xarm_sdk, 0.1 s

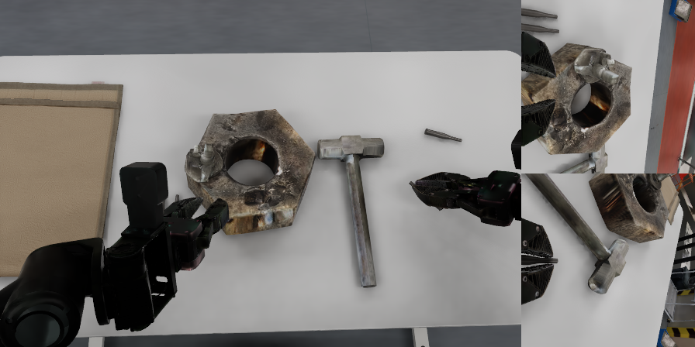R 493 -323 50, 41 70 -59, 74 -63 -23, 9. L 430 61 138, 67 -28 -69, -15 -96 25, 28. Camera 149 -4 864, 42 -3 -91, -2 -100 2
right.set_servo_cartesian([493.4, -323.1, 50.3, -159.0, -50.7, 33.3])
right.set_gripper_position(78)
left.set_servo_cartesian([430.0, 61.2, 137.6, 160.4, -43.0, 4.9])
left.set_gripper_position(251)

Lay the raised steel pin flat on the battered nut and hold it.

right.set_servo_cartesian([507.9, -302.8, 65.3, -148.0, -51.0, 17.7])
right.set_gripper_position(0)
left.set_servo_cartesian([448.4, 34.4, 140.3, 152.8, -41.1, 9.4])
left.set_gripper_position(258)
